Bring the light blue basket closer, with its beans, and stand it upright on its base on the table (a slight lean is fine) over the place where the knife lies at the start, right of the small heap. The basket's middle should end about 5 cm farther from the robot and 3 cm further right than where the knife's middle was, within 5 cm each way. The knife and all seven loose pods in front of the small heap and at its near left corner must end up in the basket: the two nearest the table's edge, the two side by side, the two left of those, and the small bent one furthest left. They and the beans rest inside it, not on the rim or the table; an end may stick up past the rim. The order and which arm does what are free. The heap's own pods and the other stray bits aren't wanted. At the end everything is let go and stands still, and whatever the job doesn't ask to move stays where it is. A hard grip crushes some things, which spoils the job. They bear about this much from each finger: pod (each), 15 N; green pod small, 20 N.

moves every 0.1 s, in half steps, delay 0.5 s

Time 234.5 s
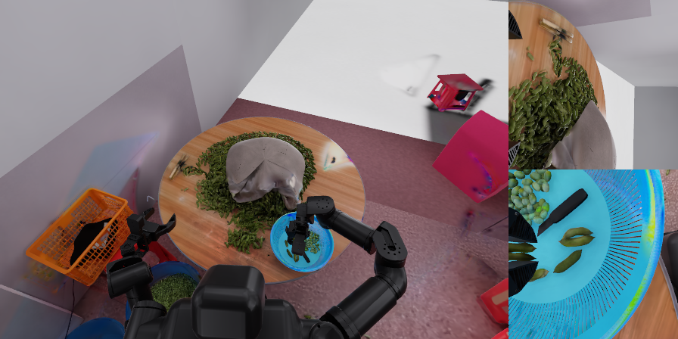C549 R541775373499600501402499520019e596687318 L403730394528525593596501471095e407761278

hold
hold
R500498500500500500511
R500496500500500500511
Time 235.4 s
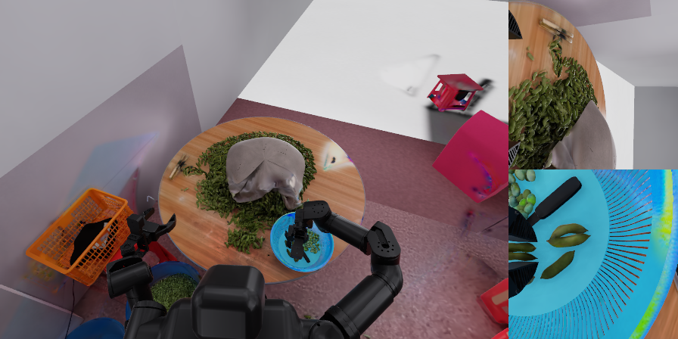C549 R542783373500600500402500520021e595689320 L403730394528525593596501471095e407761278

R422406507502518500505
R386448505502526500500
R366482506502534500500
R362504498500538500500
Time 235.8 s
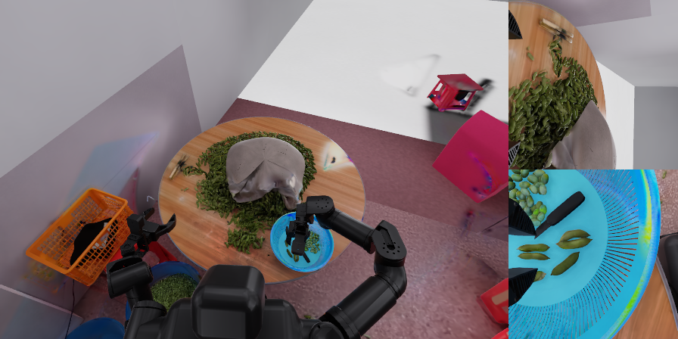C549 R542771372500600499402500520039e596685319 L403730394528525593596501471095e407761278

R362508498500542500500
R364518498498542500500e397496565
R364526498500542500500e383504561
R372536504500540500500
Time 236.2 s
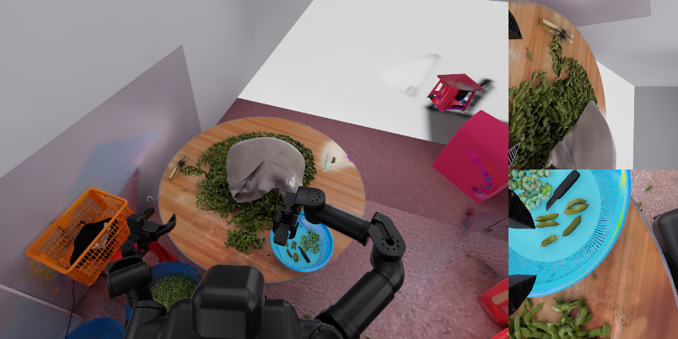C549 R524756374500600501407500537049e590679324 L403730394528525593596501471095e407761278

R372542502500536500500
R390540503500528500500
R404534500498518502500
R432524503498510500500
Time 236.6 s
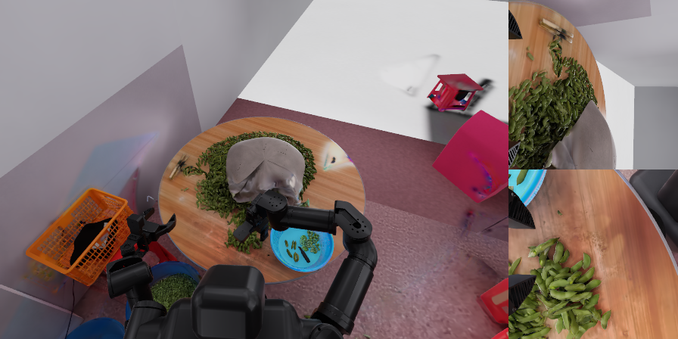C549 R495758375500600500424500565049e571679337 L403730394528525593596501471095e407761278

R452518502
R478508505
R496504502
hold
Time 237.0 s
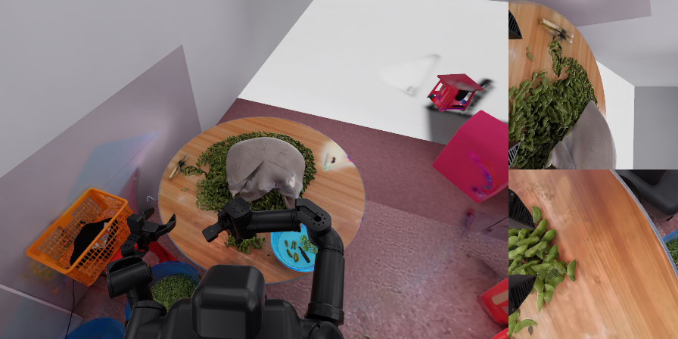C549 R471766375500600501441500581049e547685344 L403730394528525593596501471095e407761278

hold
hold
hold
R496520500
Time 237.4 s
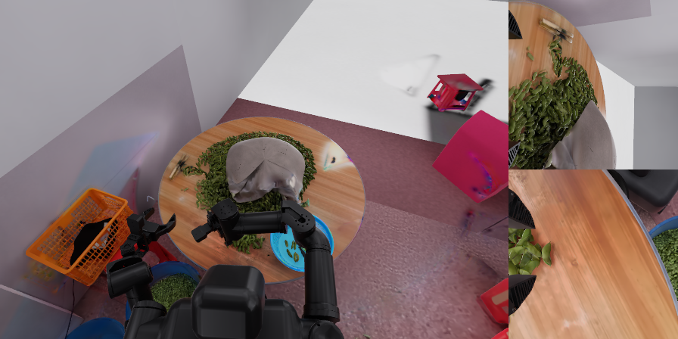C549 R462769375500600500443500582049e537688345 L403730394528525593596501471095e407761278

R492540498
R492558496
R494562498
R498556498
R500546498e500540494
R500532500e502534496
R500522496
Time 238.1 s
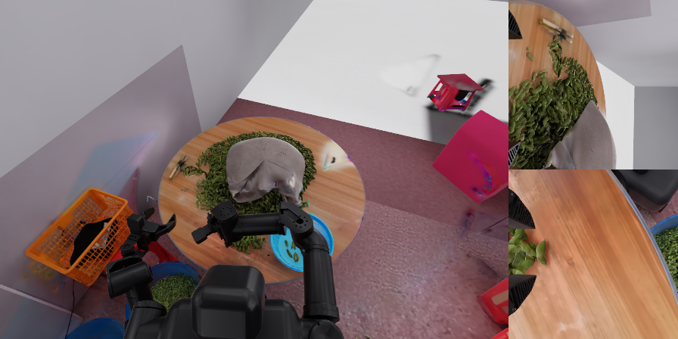C549 R461774375500600500443500582049e536691345 L403730394528525593596501471095e407761278

R500508500500500502495
R498502502500500502495
R498498500500500500495
R498498500500500500495
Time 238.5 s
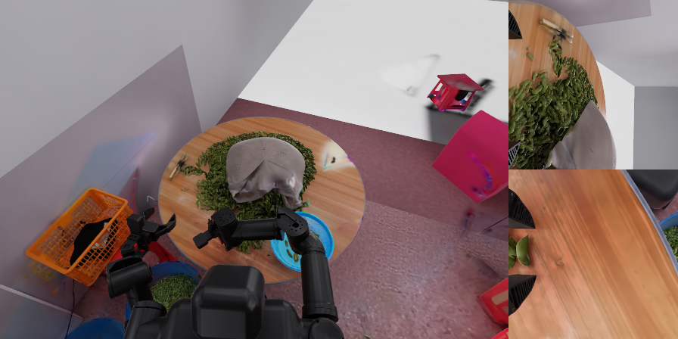C549 R461784376501600501443500582049e534698344 L403730394528525593596501471095e407761278

R498498500500500500495
R500498502500500500495
R500500500500500500495
R500500500500500500495
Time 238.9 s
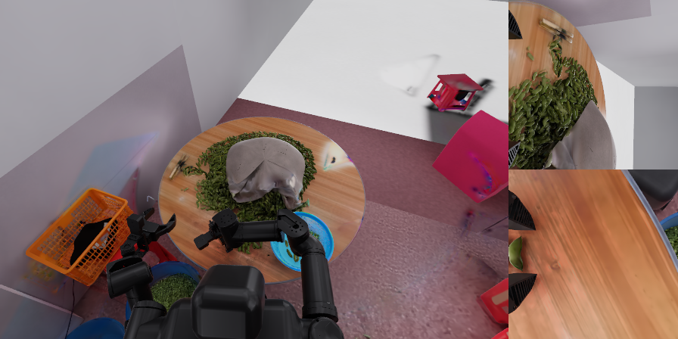C549 R461787375500600500443500582045e535700344 L403730394528525593596501471095e407761278

R500500500500500500495
R500500500500500500495
R500502500500500500495
hold
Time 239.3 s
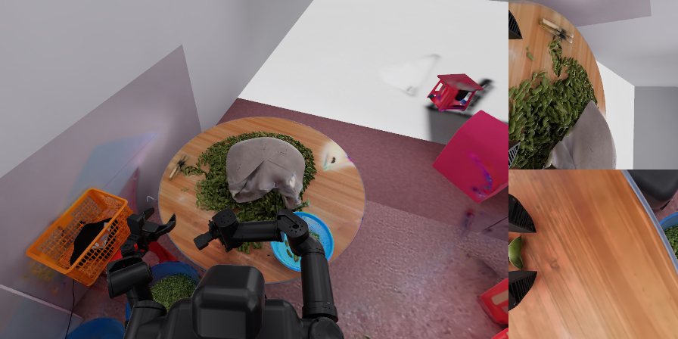C549 R461787375500600500443500582040e534700344 L403730394528525593596501471095e407761278

hold
R502474500500500500508
R502448500
R506430504
